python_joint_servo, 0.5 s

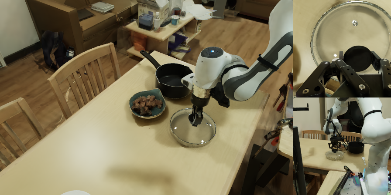R joints 47 38 -9 -112 11 150 7, 482 373 70, 0 0 -100, -42 91 0, 56. Camera 359 1027 800, 35 -63 -69, -86 -50 2
arm.servo_j([0.826, 0.666, -0.161, -1.959, 0.192, 2.617, 0.116])
arm.gripper.move(0.056)

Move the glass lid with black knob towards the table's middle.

arm.servo_j([0.828, 0.657, -0.162, -1.969, 0.191, 2.618, 0.117])
arm.gripper.move(0.015)
